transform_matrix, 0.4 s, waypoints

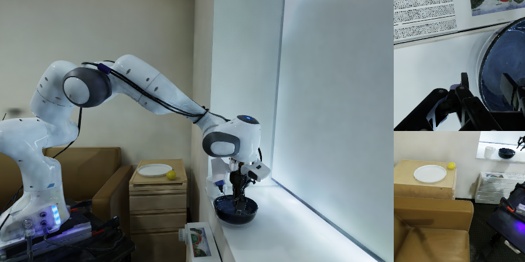R 425 -558 340, 20 17 -96, 79 55 27, 46. Camera -205 -846 709, 79 60 -13, 60 -80 1
matrix: -0.575 0.792 0.204 0.425 0.818 0.549 0.172 -0.558 0.024 0.266 -0.964 0.340; gripper: 0.046

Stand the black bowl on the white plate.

matrix: -0.571 0.792 0.216 0.441 0.821 0.548 0.158 -0.558 0.007 0.268 -0.963 0.292
